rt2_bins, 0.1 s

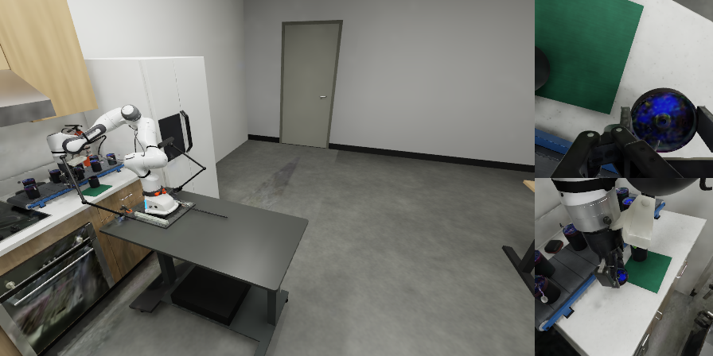R 482 194 279, -10 5 -99, -45 89 9, 60. Camera -1264 1089 1081, 33 -83 -45, -93 -37 0

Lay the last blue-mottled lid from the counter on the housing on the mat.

0 135 106 127 128 133 118 193
